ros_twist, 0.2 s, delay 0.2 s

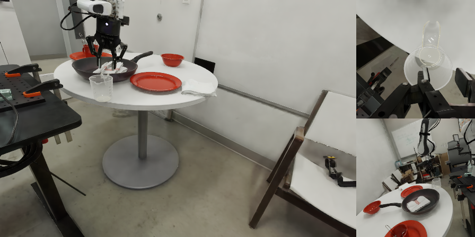R 366 -154 130, -10 10 -99, 74 -65 -14, 42. Camera 15 -763 336, 69 50 -52, 64 -76 11

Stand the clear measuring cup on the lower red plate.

twist: {linear: {x: -0.007, y: -0.015, z: -0.003}, angular: {x: -0.01, y: -0.01, z: -0.02}}
gripper: {position: 0.042}
